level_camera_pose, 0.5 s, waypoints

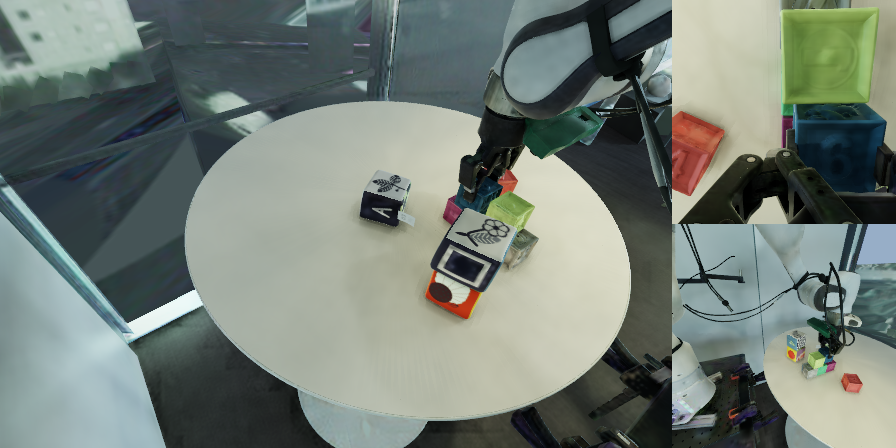R 266 423 501, -1 100 -1, -82 -1 -57, 50. Camera 523, 0 71 70, 100 0 0
R567606375499600499418499443050

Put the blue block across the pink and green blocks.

R568605377500600500418500443011
